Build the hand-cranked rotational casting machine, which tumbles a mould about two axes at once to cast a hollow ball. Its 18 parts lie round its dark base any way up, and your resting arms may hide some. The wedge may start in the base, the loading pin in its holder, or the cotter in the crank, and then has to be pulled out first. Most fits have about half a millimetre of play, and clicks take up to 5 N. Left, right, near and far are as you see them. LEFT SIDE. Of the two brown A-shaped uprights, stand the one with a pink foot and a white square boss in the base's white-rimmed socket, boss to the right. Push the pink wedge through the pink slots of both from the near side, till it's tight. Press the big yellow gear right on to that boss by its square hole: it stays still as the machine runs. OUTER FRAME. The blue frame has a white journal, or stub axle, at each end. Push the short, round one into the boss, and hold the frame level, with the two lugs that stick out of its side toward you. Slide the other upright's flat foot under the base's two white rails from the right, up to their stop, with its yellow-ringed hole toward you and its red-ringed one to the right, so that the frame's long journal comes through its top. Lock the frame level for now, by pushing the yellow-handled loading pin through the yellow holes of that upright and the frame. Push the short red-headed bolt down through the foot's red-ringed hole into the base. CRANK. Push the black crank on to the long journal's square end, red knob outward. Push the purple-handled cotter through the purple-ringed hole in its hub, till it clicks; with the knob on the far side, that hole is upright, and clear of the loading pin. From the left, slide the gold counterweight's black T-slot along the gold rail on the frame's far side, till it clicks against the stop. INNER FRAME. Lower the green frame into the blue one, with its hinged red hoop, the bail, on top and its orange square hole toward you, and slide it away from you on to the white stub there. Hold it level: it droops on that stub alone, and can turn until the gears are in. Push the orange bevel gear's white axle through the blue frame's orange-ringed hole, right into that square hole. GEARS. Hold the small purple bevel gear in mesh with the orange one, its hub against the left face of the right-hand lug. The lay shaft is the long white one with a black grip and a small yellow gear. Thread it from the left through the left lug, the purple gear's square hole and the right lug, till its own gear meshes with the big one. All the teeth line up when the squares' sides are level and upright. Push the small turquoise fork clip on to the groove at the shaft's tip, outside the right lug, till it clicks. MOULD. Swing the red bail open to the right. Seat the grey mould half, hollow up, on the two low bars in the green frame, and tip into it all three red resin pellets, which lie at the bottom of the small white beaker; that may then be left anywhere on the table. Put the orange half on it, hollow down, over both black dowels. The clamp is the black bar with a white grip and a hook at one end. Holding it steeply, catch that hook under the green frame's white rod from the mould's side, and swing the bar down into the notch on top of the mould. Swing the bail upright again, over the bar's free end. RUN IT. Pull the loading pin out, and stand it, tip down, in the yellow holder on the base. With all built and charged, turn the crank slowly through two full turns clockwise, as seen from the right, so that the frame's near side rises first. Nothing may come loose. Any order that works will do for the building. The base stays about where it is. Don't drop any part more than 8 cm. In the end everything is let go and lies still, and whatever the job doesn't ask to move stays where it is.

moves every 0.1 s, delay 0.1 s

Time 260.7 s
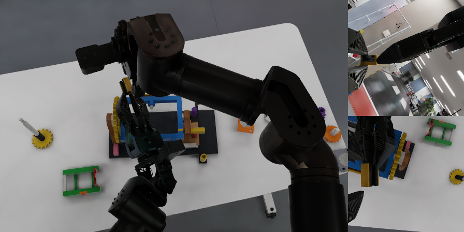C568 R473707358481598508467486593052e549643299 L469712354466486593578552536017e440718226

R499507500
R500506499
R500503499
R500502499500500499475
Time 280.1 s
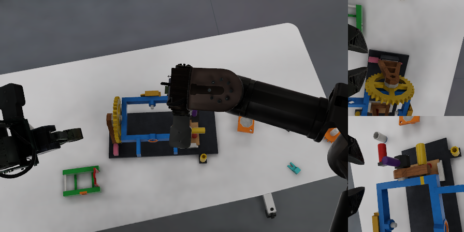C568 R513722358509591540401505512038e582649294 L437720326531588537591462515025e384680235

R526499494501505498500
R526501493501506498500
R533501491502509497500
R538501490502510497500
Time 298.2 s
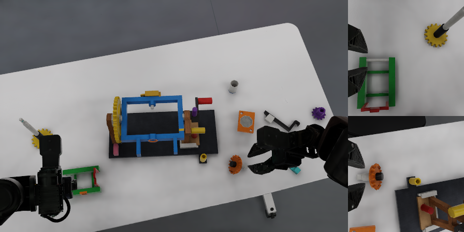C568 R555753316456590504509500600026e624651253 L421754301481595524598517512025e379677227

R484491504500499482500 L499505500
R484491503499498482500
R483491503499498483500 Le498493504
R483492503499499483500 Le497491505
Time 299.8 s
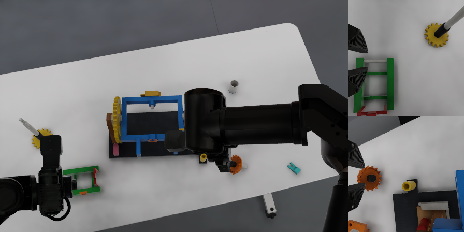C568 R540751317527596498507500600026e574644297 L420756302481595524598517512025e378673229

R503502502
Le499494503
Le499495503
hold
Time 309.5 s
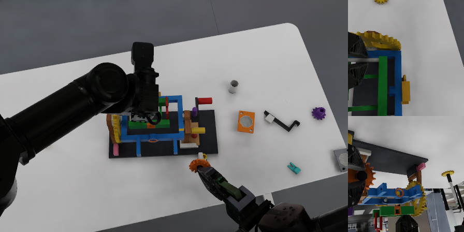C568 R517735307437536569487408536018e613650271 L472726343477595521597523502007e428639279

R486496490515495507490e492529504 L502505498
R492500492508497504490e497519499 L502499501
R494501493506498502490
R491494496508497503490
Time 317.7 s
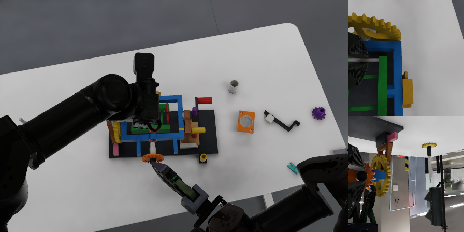C568 R486735313427502568500400503018e591677281 L472737345479595522598522502007e429647279

R501501503
hold
R500500501
R500500502
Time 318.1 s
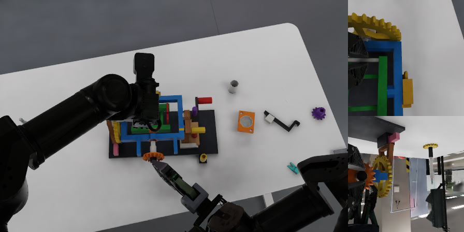C568 R486735314427504569499400504018e591677282 L472737345479595522598522502007e429647279

R500500503
R500500503
R500500503
R500500503
R500501505
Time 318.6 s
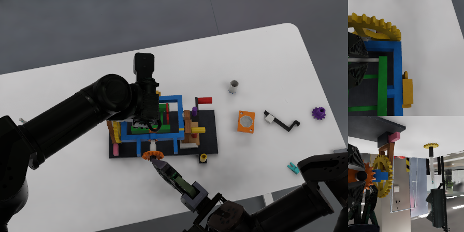C568 R486735315427504569499400504018e591676282 L472737345479595522598522502007e429647279

R500501507
R500500507
R500500505
R501500503
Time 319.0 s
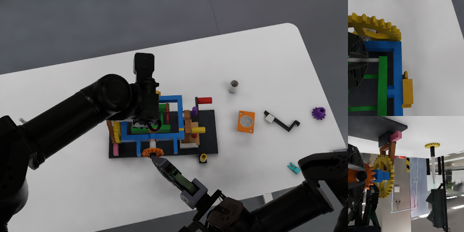C568 R486735317427504569499400504018e591676282 L472737345479595522598522502007e429647279

R501500503
R500500503
R500501505
R500501507
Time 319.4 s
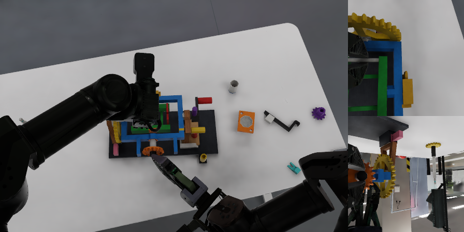C568 R486735318427504569499400504018e591675282 L472737345479595522598522502007e429647279

R500500506
R500500505
R500500503
R500500503
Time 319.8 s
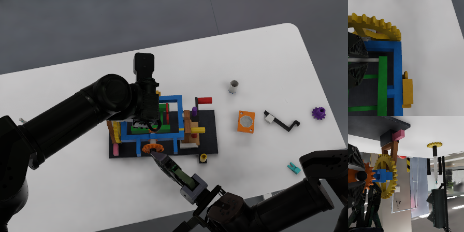C568 R486735320427504569499400504018e591675283 L472737345479595522598522502007e429647279

R500500503
R500500504
R500500504
R500500502
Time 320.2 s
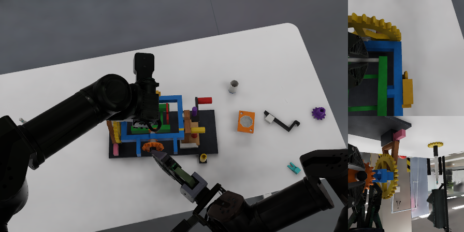C568 R486735321427504569499400504018e591674283 L472737345479595522598522502007e429647279

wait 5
R500500501
hold
R500500502
R500500502
R500500504
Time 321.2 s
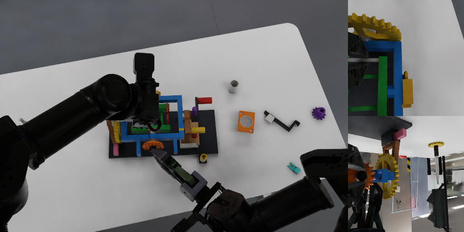C568 R486735322427503569499400504018e591674283 L472737345479595522598522502007e429647279

R500500505
R500500506
R500500506
R500500506
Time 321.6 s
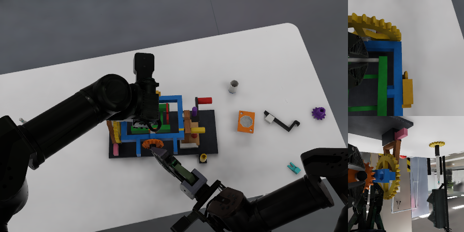C568 R486735323427504569499400504018e591674283 L472737345479595522598522502007e429647279

R500500505
R500500503
hold
hold
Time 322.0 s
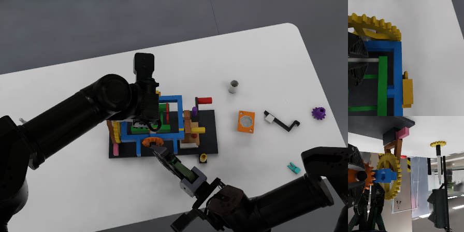C568 R486735325427504569499400504018e590673284 L472737345479595522598522502007e429647279

hold
L501500500500501500514
L502500500500501500506
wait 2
L501495499
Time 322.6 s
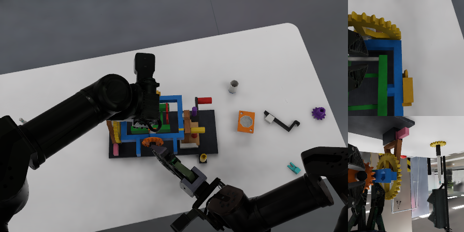C568 R486735325427504569499400504018e590673284 L472737345479595522598521501013e429647279

L502490498
R501500500500500501514 L504482496
R501500500500500501511 L506477495
R501500500500500500509 L508472495
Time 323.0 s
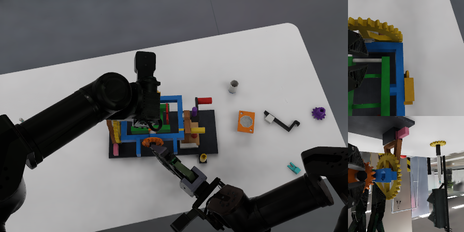C568 R486735325427503569499400504022e590673284 L473732343478595521598522501013e428645279

L508470494
R504500494 L508471495
R508500490 L507473495
R512500487 L505484497
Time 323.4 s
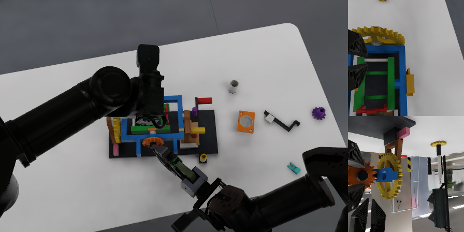C568 R487735324427503569499400504028e591673283 L475722341478595521598522501013e427640279

R513500486 L502494499
R512500487
R506500492
R505500494
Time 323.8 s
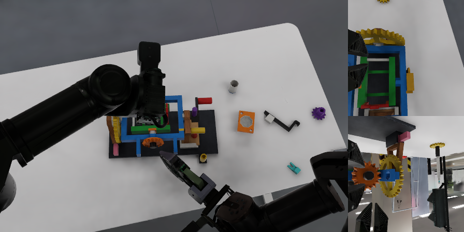C568 R492735320427503569499400504028e595672281 L476719341479595522598522501013e426638279

R506499493
R506500493 Le500494499
R505500494 Le501494499
R505499494
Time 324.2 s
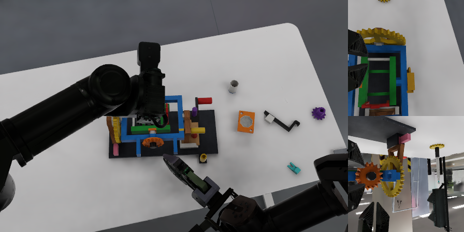C568 R494735318427503569499400504028e597672280 L476719340479595522598522501013e426638278

R506499493
R505499494
R502500497
hold
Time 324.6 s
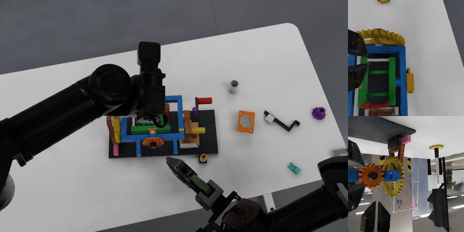C568 R496735316427504569499400504028e598672279 L476719340479595522598522501013e427637278

hold
hold
R509491491496502502515 L489493500505500501525
R518484484493504503515 L478486499510501502525
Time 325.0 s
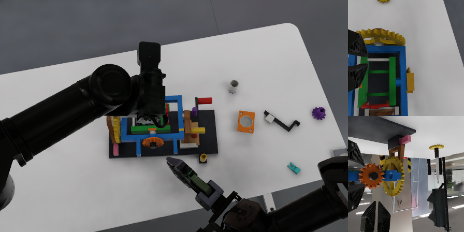C568 R497734315428504569500400505029e599671278 L476718340478595523598522502015e425637278

R523481481490507504511 L471486498512501502519
R524481481489508505505 L471490497513502502507
R521482482490507505500 L473494496512502502500
R525484487489508505500 L473496495513501501500e468488482
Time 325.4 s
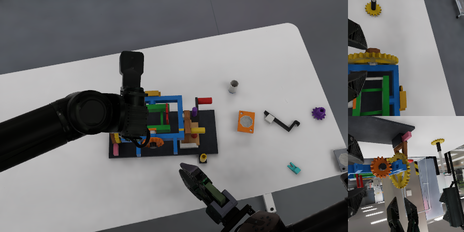C568 R506727308434509574506402518041e609666271 L464714340476588540597525504036e411634272

R530485489487510506500 L471497496515501501500e467489479
R523489493491508504500 L476498496511501502500
R524492497491508505500 L477501495511500500500
R531493500488511507500e524483456 L472499497516500499500
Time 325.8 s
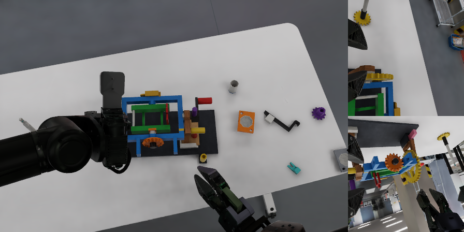C568 R516722305442517580515406531042e618660260 L454712339475579556596525508036e400632265

R523494501493508505500 L480504493509500500500
R522495502493509505500 L481505492509499499500e483505485
R529497503489511507500 L473499499517498498500e477510479
R533494506489514509500 L464506494517496498500
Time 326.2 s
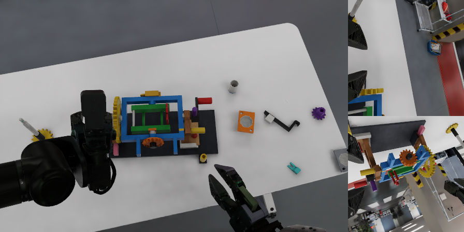C568 R527721305452525584528413541042e625655247 L445710339475565572597521514036e390636257

R534494508490515508500 L465511491515495497500
R530494508491514509500 L466517491514492496500
R530495509492515509500 L465522491514490496500
R530496510493515508500 L468529492512489497500
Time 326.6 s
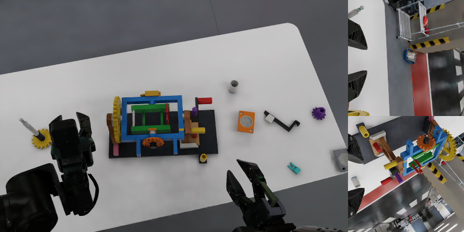C568 R540720308467534588547425547042e629649232 L432712338471546584596512527036e382645249

R528494510493515509500 L469534493510487497500
R517495507496509506500 L483524495505492498500
R516495508497509505500 L486526495504491499500e508532501
R522499508495513507500e500497494 L484527499508486498500e508560485
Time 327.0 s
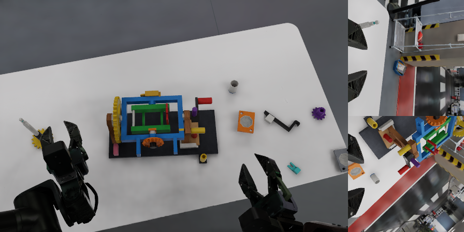C568 R550720311479540589562435544042e630648224 L422721336460535585591504541036e383659247

R515496507498509505500e500496497 L488527497504489498500
R516497507497509505500 L487530495502487499500
R524501507495514508500 L488530498504484500500
R517496509498510505500 L485530494502485499500e527569459
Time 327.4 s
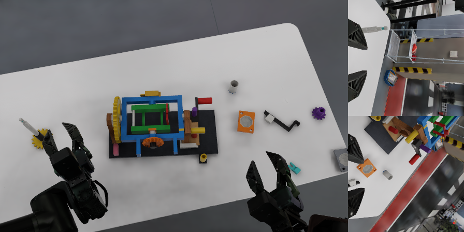C568 R558720313490546588574444537042e630647222 L420729336449528581585499553036e388680240

R517498508498510505500 L481537491501482499500e539563464
R522500509497514507500 L483540493501480500500
R517499508499510505500 L491530495500487500500
R515498509499509504500 L490529495499488502500
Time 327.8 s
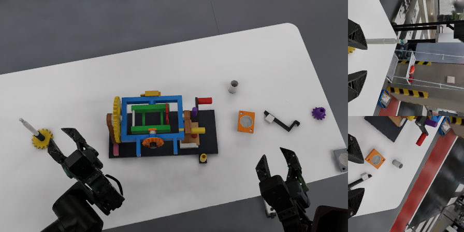C568 R566720316501549587584452526042e630648221 L416741335433526569571497570037e404704229

R520501509498513506500e500499508 L488531498501485504500e546525498
R516499510499511505500 L492532496500487502500
R515502507499509504500 L489533496499489502500
R517502508499511505500 L485532501500488504500e546511507
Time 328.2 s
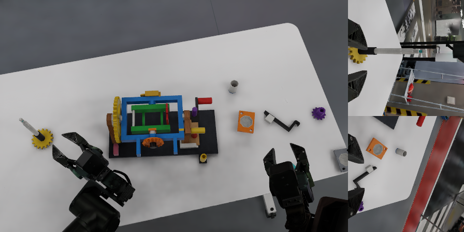C568 R572721319510552585590459514042e630648223 L413752334421523557558498581037e419712230

R518502508499512505500 L485533501500489505500e552508512
R520503511499514506500 L481525500498492502500
R523506513499517507500 L477513505498497501500
R525508515500518507500 L484501507
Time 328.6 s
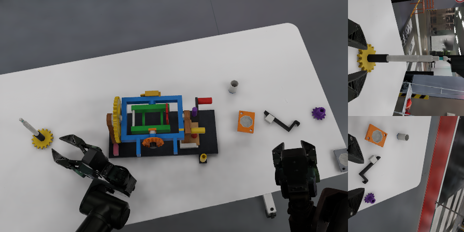C568 R581722323523555580594467496042e630649227 L408763335415520548549500587037e433714234

R524510515501518506500 L493500501
R524512515501518506500 L498501499
R522514516501517506500
R523516517502518505500
